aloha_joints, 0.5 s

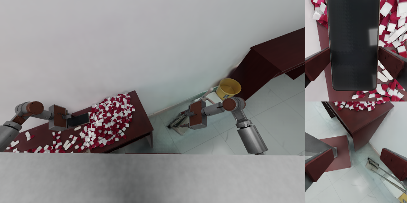R joints 112 -71 -109 -84 56 84 -63, 388 -183 198, 9 56 -82, 99 -17 -1, 84. L joints -85 -58 98 -89 -50 69 69, 403 562 105, 16 -31 -94, -94 -35 -4, 80. Torso joints 280. Base. Camera 63 -1 974, 51 1 -86, 1 -100 -1
[-1.477, -1.004, 1.704, -1.545, -0.872, 1.203, 1.210, 0.95, 1.953, -1.239, -1.901, -1.471, 0.973, 1.469, -1.103, 1.00, 0.280, 0.000, 0.000, 0.000]

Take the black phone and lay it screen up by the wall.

[-1.492, -0.960, 1.647, -1.220, -1.002, 1.012, 1.486, 0.47, 1.953, -1.239, -1.901, -1.471, 0.973, 1.469, -1.103, 1.00, 0.280, 0.000, 0.000, 0.001]
